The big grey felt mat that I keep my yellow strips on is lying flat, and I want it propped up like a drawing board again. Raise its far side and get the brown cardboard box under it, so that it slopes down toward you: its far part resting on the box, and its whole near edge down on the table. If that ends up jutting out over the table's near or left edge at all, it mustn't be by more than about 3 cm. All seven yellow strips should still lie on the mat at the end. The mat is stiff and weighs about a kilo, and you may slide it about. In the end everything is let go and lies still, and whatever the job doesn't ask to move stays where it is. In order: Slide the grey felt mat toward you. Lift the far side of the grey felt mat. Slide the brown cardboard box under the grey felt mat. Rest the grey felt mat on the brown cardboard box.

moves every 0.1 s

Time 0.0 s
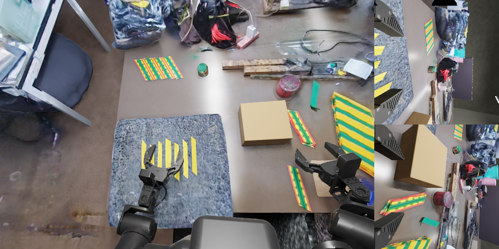C569 R593713299483558579598502520108e579698174 L451714306521527594598500479108e422688162

R500500502500495499500 L500504508496499500500
R500500505500489497500 L501507515492498501500
R503501506499485495500 L502504522490497501500e483519533
R504501506499483495500 L502503525489497501500e483523542
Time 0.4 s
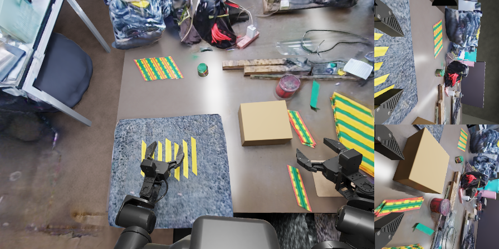C569 R592712301471559576593498537108e588696175 L451719312517541590598498483108e420694170

R505501507499483494500e542482505 L503504527489498502500
R505501507499483494500e540481507 L502503528490497502500
R504501506499483494500 L501503529489496501500
R504502507499483495500 L503504529489496501500
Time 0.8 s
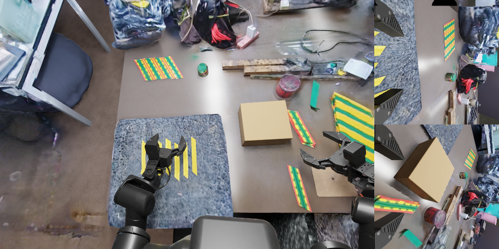C569 R593712304458562566581491559108e603689179 L452724321511557581599498488108e423704191

R503501508499483495500 L501504530489496501500e514518566
R503500508499483495500 L502506529488497501500e515511567
R502499508499482495500 L498506529488496502500
R503500509499482495500 L501506529488496501500
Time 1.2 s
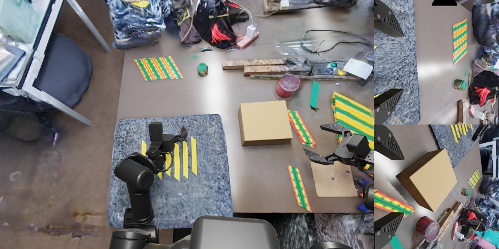C569 R593712307447566553562487577108e614682186 L453727331506571570600498493108e430709217

R503500509500483495500 L503506529488497500500e493490560
R503500509500483495500 L495510529488496501500
R502500510499483495500 L496512528488496501500
R503499511499483494500 L502512526488497501500
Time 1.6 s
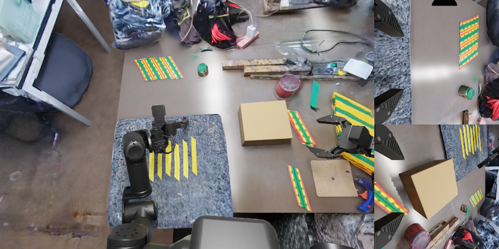C569 R594712310440570539540484590108e622676197 L452731342502582557600498499108e429704238

R501499513500483494500 L500513526489498501500
R500500514500482495500 L501513525491498501500e494480535
R498501518500482495500 L501513524492499501500e489480530
R498501523500483495500 L500514523493499501500
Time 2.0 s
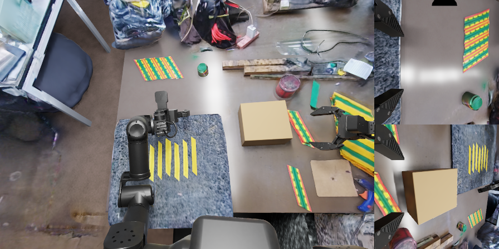C569 R593713315437575522514483598108e626670212 L453737352500588547600499502108e427697252

R495501526500488496500 L500513521495499501500
R493500526500493498500 L500510517497500500500
R491500521501494499500e494496529 L499508513e484484513
R494500514501496499500e498493518 L498505509499500501500e482486509
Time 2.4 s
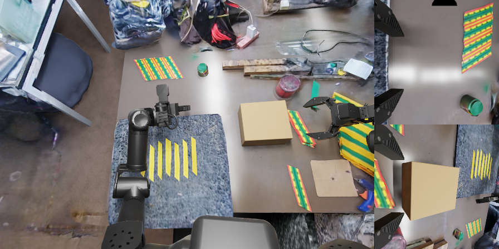C569 R590714323438577515502482598108e623669226 L452740358500590544600499502108e425691258

R497500510 L498507506
R497501510500498499500 L501506506498500500500
R496501509 L499505506
R496501508500498500500e499495511 L499503506e492491506
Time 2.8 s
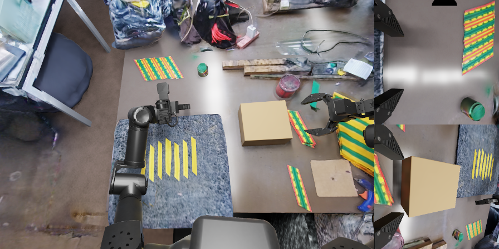C569 R589714327438577513499482598108e622668231 L453742360500591542600499502108e423688261

R497501507e500493510 L500503504e491491505
R499501507 L497504504
R498500507500499499500 L500504504499501501500
R497501505 L499502504
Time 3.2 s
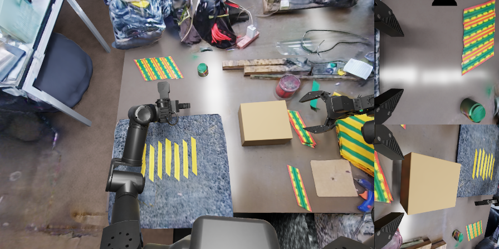C569 R589714329438578512498483598108e621667234 L452744362499591541600500502108e421685262

R498500503 L500501502
Re502495502
Re502495502
hold
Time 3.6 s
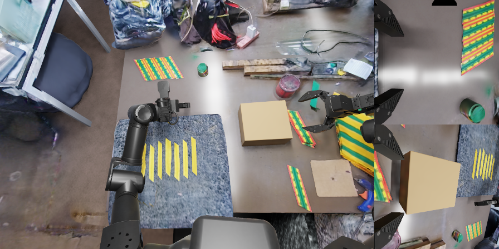C569 R588714330438578512497483598108e622666234 L452744362499591541600500502108e421685263

hold
hold
hold
L500503500
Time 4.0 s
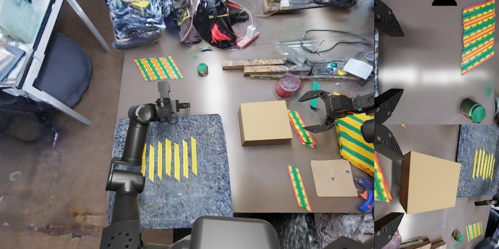C569 R588714330439578512497483598108e622666234 L452744362499591541600500502108e421685263

L500506499
L500506499
L499506498
L499507498
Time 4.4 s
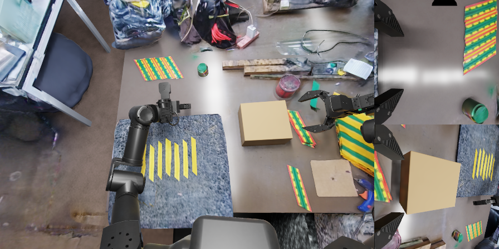C569 R588714330439578512497483598108e622666234 L453746362499591541600500502108e421685262

L498507498
L499506499e494498499
L499505500e494498499
L498505499
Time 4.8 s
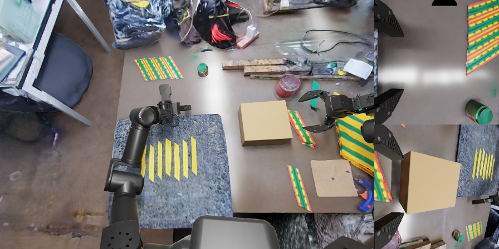C569 R588714330439578512497483598108e622666234 L453749361499591541600500502108e420686262

L499506499
L498507498
L498507498
L498507498
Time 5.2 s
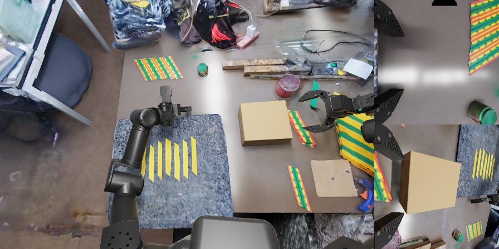C569 R588714330439578512497483598108e622666234 L453751361499591541600500502108e419686261

L498506499
L498506499
L498506499
L498507498
